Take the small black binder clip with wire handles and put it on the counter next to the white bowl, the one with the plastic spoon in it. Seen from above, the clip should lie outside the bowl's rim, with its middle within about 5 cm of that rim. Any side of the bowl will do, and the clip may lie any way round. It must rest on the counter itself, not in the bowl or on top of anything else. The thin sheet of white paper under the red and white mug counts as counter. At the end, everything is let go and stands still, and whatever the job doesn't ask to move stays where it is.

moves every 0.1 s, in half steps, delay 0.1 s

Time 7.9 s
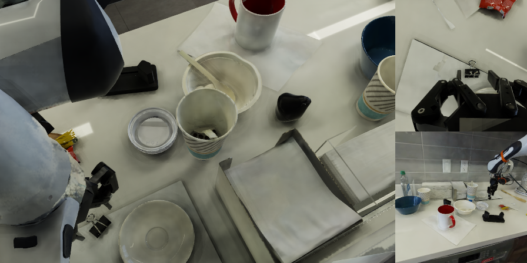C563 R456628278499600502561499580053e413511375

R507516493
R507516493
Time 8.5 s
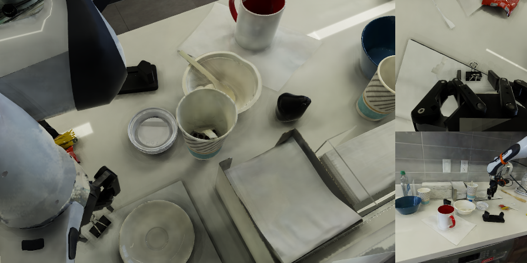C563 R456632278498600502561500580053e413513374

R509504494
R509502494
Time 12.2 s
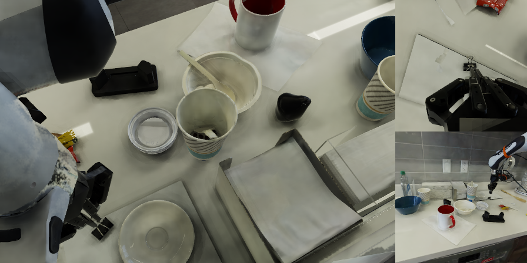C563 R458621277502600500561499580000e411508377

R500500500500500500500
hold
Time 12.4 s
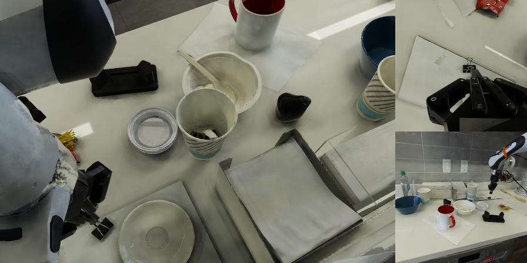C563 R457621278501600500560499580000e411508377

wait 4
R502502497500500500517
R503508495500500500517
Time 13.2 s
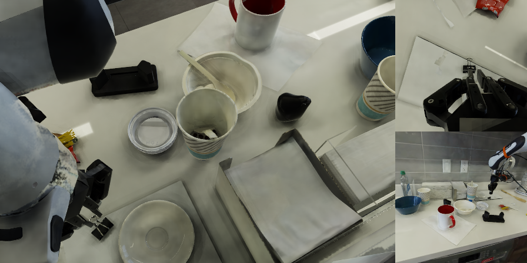C563 R457621278501600500560499580020e411508377

R505522492499500502533
R505526489499500502525
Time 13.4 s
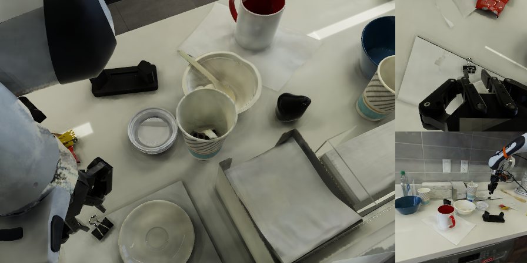C563 R457622278501600501560499580036e411508377

R507536485499500502518
R508544484497500501509
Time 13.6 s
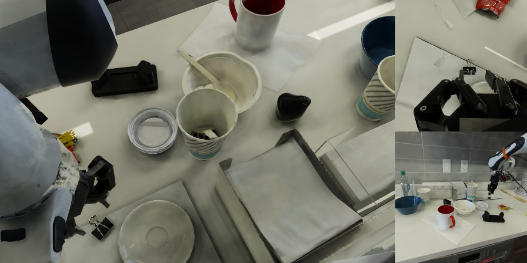C563 R457623278501600501560499580053e411508377

R510546480
R511544479
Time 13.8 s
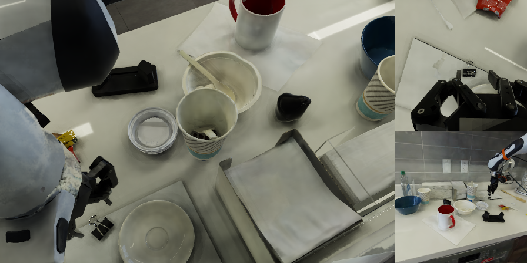C563 R457626278500600501560499580054e412509376

R513534480
R513528480
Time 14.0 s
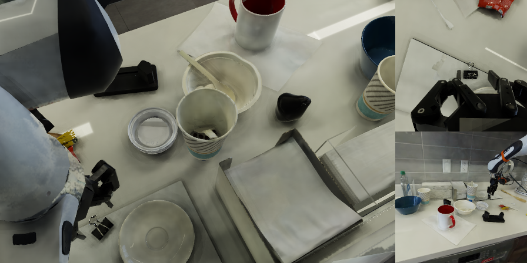C563 R457628278500600501560499580054e412510376

R515526481
R515526481
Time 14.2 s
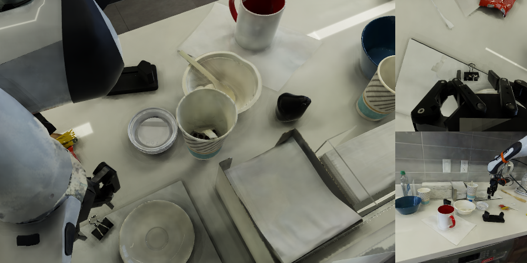C563 R456629278500600501560499580054e412511375

R515528481
R515528481
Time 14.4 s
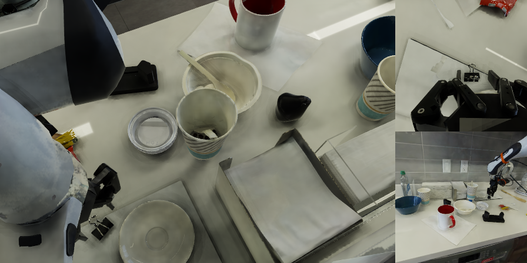C563 R456631278500600501560499580054e413512375

R515522481
R515516481
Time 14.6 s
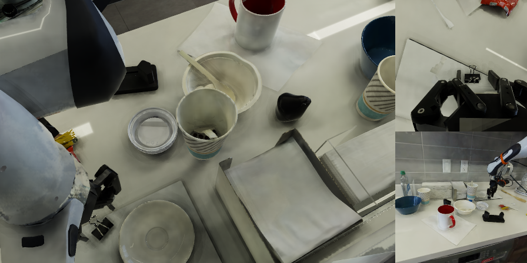C563 R456632278499600501560500580054e413512375

R516512482
R516510482
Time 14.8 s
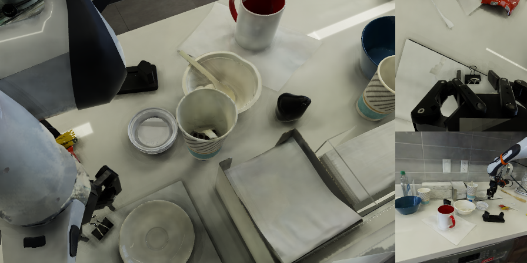C563 R457632278500600501560500580054e413513374

R513510482
R509508489
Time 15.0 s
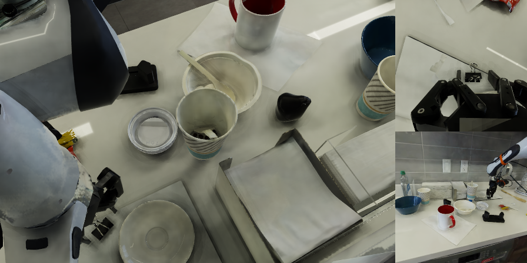C563 R458633276500600500560500580054e413513374

R504506493
R502502497
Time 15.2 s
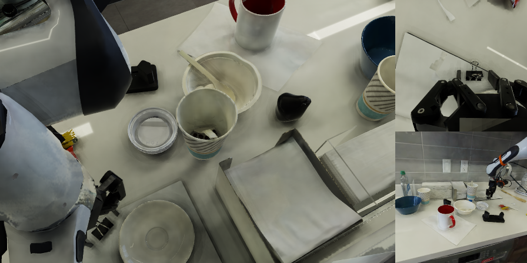C563 R458634276500600499560500580054e414514373

hold
hold
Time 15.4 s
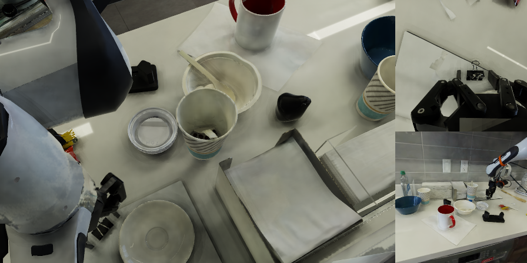C563 R458634275500600499560500580054e414515373

R501496503
R500498504
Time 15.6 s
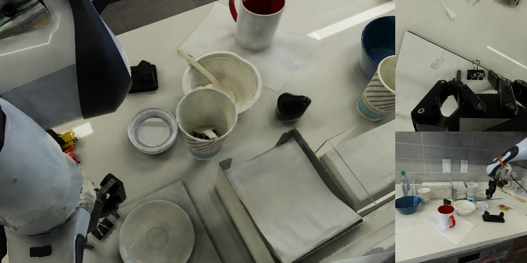C563 R458634275501600499560500580054e414515373

R500498504
R500498504
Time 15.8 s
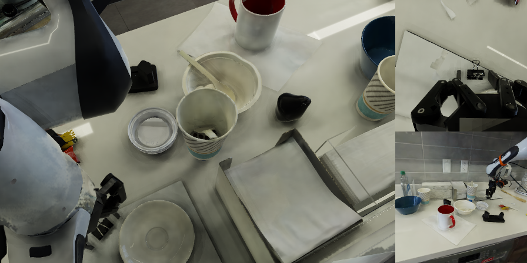C563 R459634275501600499560500580054e414515373

R500498504
R500498504
R498498503
R498498503502500501460
R498498503502500501460
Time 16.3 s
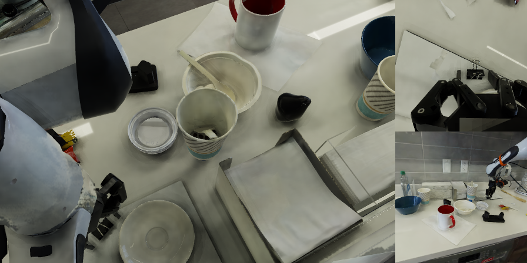C563 R459634275501600499560500580051e414515373

R498498503502500501460
R498498503502500501460
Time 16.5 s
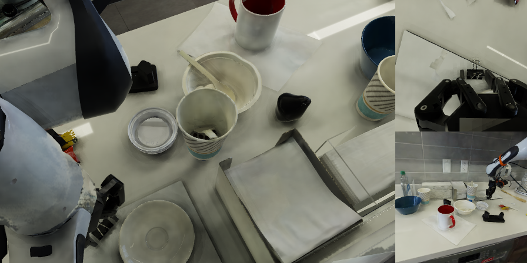C563 R459634275501600499560500580033e414515373

R498498503502500501467
R498498503502500501468
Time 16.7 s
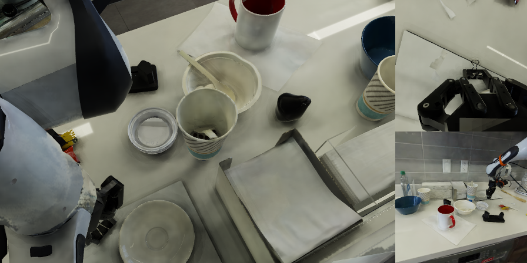C563 R459634275501600499560500580032e414515373

R498498503502500501468
R498498503500500500468
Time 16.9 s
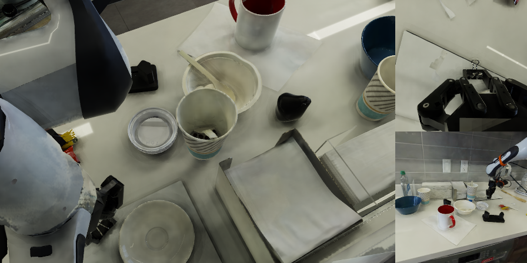C563 R458634275501600500560500580032e414515373

hold
hold
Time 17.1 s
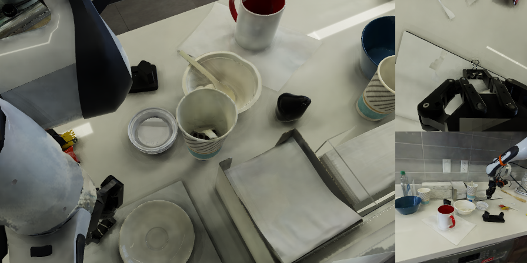C563 R458633275501600500560500580032e413515373

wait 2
R499482502
R499466502
R498438503
R496416502
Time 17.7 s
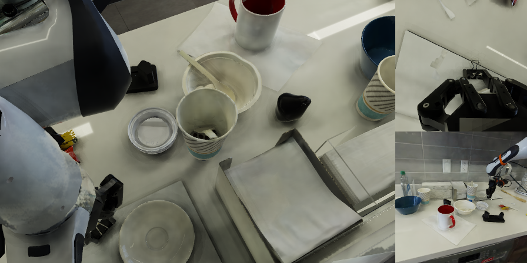C563 R459630275501600500560499580032e413513374

R496432502
R494456501
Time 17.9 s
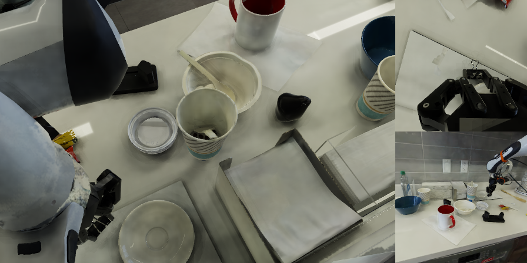C563 R459624275502600500560499580032e412511375

R493484500
R491504499
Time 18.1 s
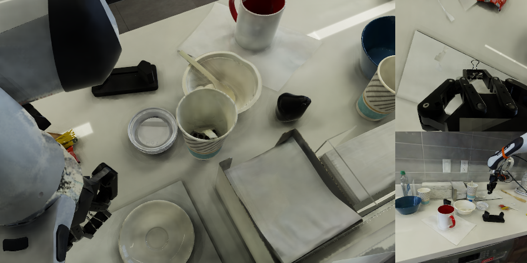C563 R459621276502600500560499580032e411509376

R493510500
R494508498
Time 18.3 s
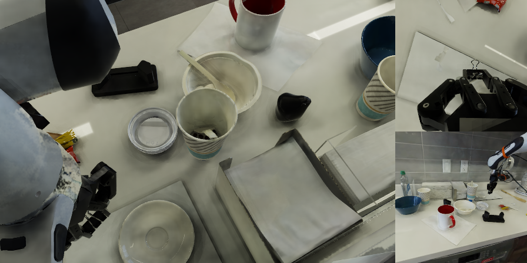C563 R459621276502600501561498580032e411509376

R498504496
R499502494
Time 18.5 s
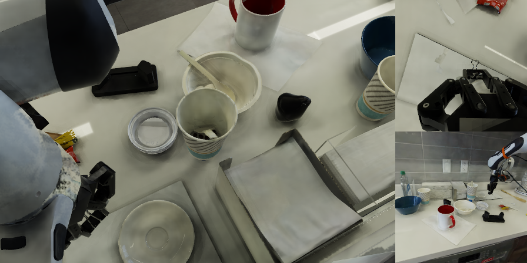C563 R458622276501600501560499580032e411509376

R500500496
R503502495
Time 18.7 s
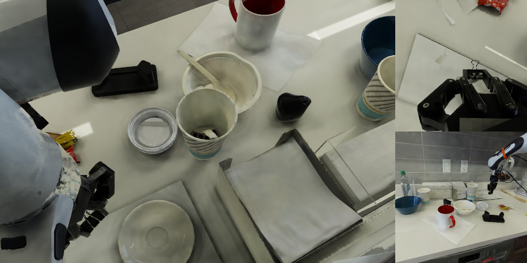C563 R458622276501600500560499580032e411509376

R503502495
R503502495
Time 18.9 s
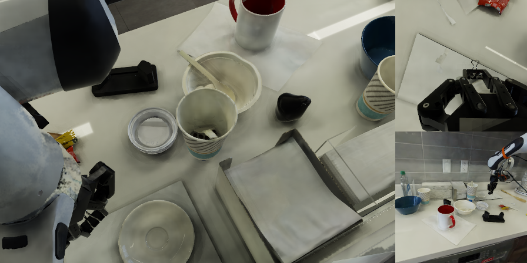C563 R458622276501600500560499580032e411509376

R502502494
R502502494
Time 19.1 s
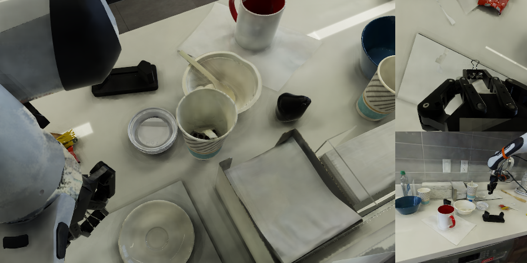C563 R458622276501600500560500580032e411509376

R500502496
R502502497
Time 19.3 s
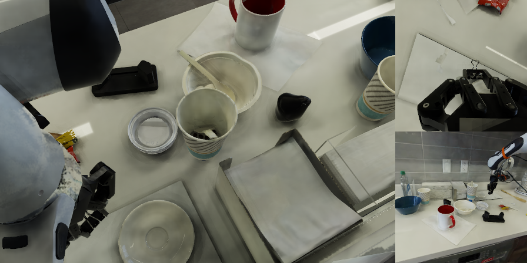C563 R458622276501600500560500580032e411509376

hold
hold
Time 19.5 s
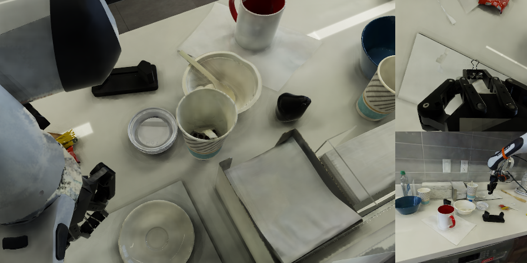C563 R458622276501600500560500580032e412509376

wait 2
R508498529
R513500558
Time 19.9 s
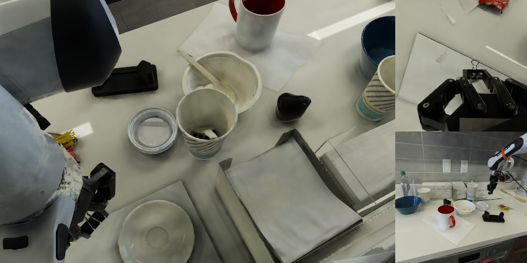C563 R458622276501600499561500580032e412509376

R518500587
R511494580
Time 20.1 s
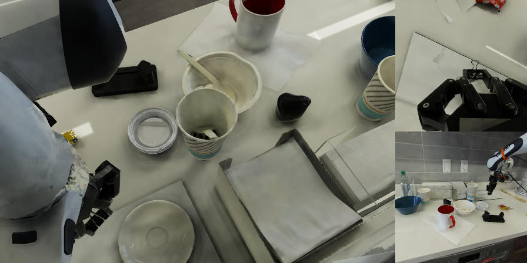C563 R461624279500600499561500580032e412509378

R507482590
R506474596
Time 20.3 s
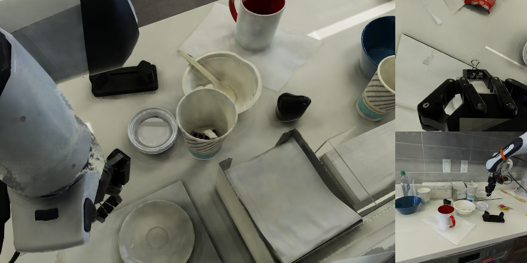C563 R463624284500600499560501580032e413506380

R505470608
R501474588
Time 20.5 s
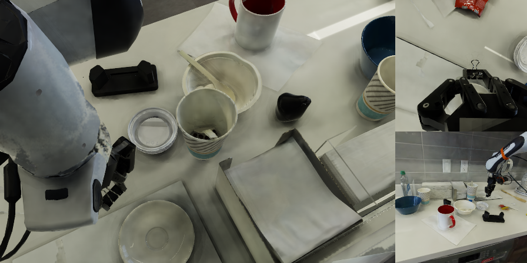C563 R464623289500600499560501580032e413504383

R503470592500506500490
R506470596498510499490
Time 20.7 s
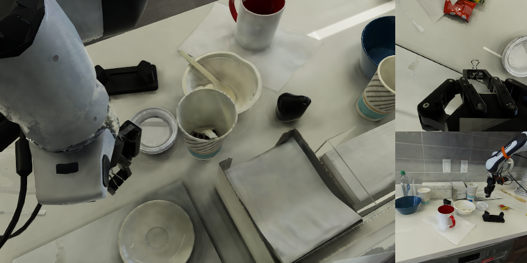C563 R466622295500600499561501579032e412501386

R509468605499514497490
R504472588499510497490
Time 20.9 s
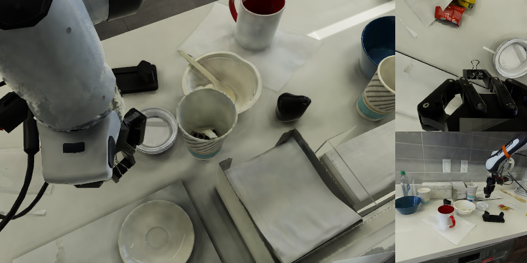C563 R468621300500600499564501577032e411498389

R503468589498516496490
R504466590495524497490
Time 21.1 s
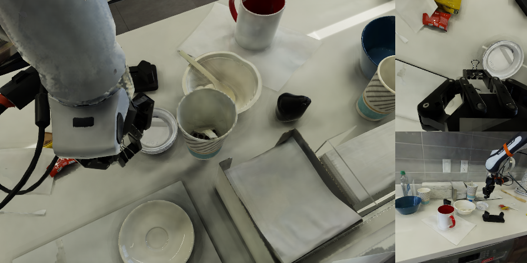C563 R470620306501600498566501575032e411496393

R508464600493530496490
R501468584495522497490
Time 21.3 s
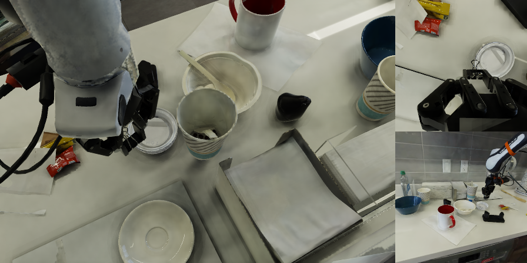C563 R472618311501600496571502570032e410494396

R504466588496522495490
R504464588496526495490
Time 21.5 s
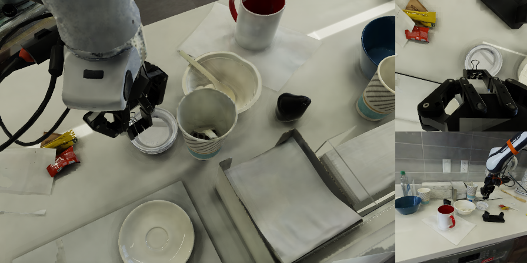C563 R474617316502600495575502566032e408491399

R508460595494530494490
R501466577495522497490
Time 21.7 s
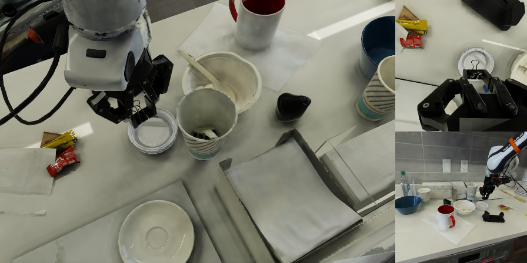C563 R476615321502600493580502560032e407489403

R504466580495524497490
R504466583493526496490
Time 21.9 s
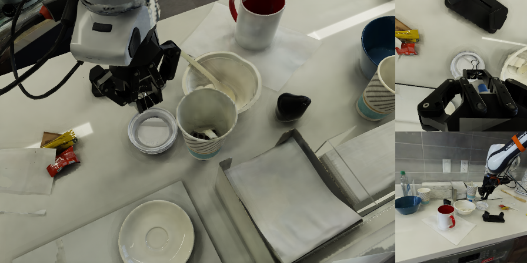C563 R478613327502600492583503555032e405488406

R510464592494530494490
R504470576496522495490
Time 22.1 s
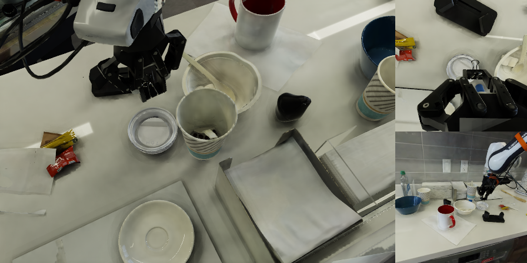C563 R480611331502599489587503549032e404486408

R506468580496522495490
R508468581496526495490
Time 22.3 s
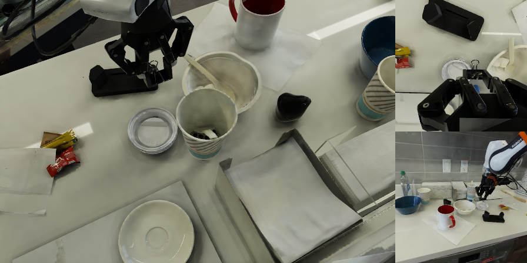C563 R482609337503599488590503544032e402485411

R514466590494530494490
R508472574496522495490
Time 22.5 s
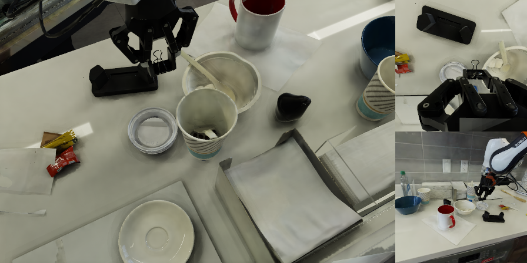C563 R484608341503599486593503537032e401484413

R510474577496522495490
R513476580495526497490
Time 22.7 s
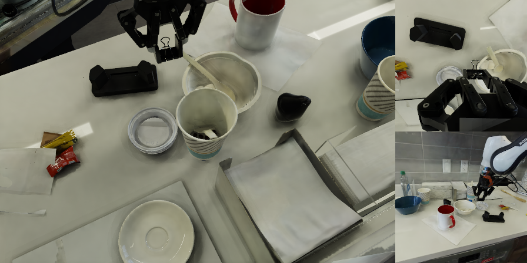C563 R487606346503599485595502532032e400483415

R519478590495530497490
R511482573497522498490
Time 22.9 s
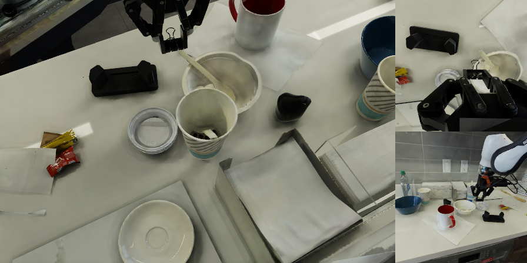C563 R490605352503598483597501524032e399483417

R509492575498514499490
R511500573499510502490
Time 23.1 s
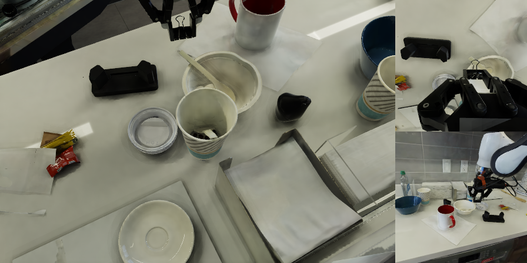C563 R493605357504598482598500520032e399483418

R517506582501508503490
R519530574
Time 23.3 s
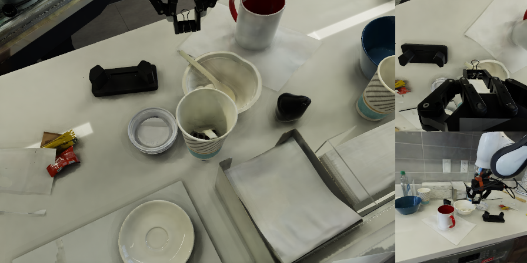C563 R495605362504598481598499518032e399483419

R516554560
R514574545
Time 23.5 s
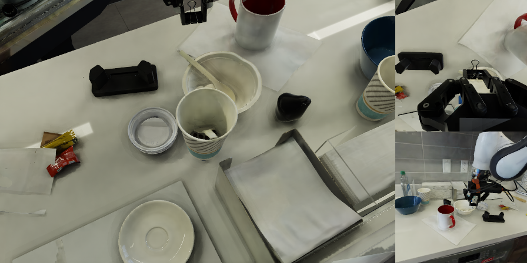C563 R497607368504598481599500517032e401483419

R510590521
R507592507
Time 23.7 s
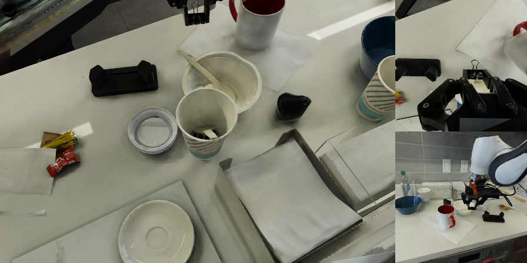C563 R499613370503598481599500517032e405485418

R503584499
R500562496
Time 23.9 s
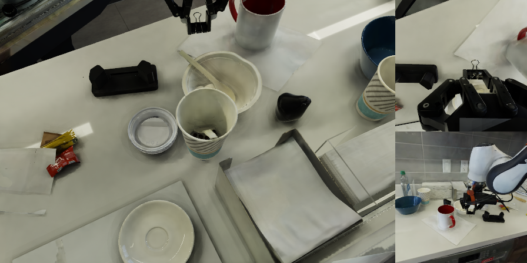C563 R499620371503598482599501517032e409486416

R499546490
R500534488
